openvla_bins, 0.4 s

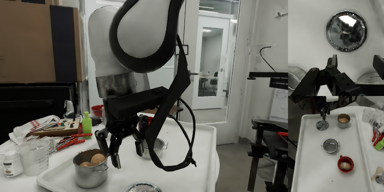R -38 158 400, 13 97 19, -78 22 -59, 63. Camera 331, 1 -98 -18

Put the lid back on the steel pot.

143 137 122 126 138 142 185
